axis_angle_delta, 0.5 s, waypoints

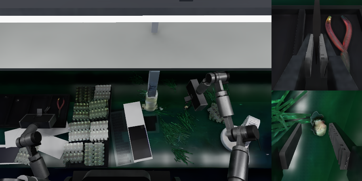R 508 -357 54, -3 13 -99, 98 22 -1, 30. L 478 488 70, 79 0 -61, 0 -100 0, 7. Camera 32 -43 1169, 46 0 -89, 0 -100 0

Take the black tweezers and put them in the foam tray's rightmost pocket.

right position: 0.7 -0.4 -2.0; rotation: -0.07 -0.39 -0.92 0.5; gripper: 3.1
left position: 0.0 0.1 -2.7; rotation: 0.10 0.29 -0.95 0.1; gripper: 0.0
